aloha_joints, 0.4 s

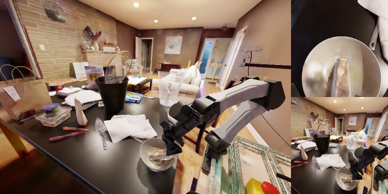R joints 45 61 39 -33 7 14, 181 170 83, 49 33 -81, 50 -87 -5, 51. Camera 84 504 486, 54 -74 -40, -80 -60 4
[0.793, 1.059, 0.679, -0.569, 0.121, 0.248, 0.69]

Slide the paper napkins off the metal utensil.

[0.519, 1.328, 1.034, -0.717, 0.024, 0.158, 0.68]
